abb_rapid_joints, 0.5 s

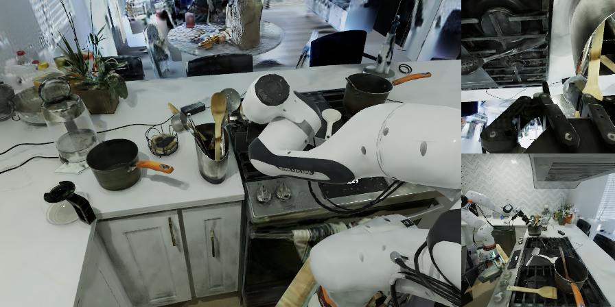R joints -28 -41 12 -157 -25 155 48, 449 -165 236, 50 -47 -72, 71 71 3, 34. Camera 0 452 769, 49 -58 -65, -77 -64 0
MoveAbsJ [-28.0,-41.3,11.7,-156.5,-25.0,154.7,47.6], vmax, fine, tool0;
g_MoveTo 33.8;

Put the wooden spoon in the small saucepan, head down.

MoveAbsJ [-56.9,-42.7,45.3,-159.3,-33.5,181.8,73.6], vmax, fine, tool0;
g_MoveTo 33.5;
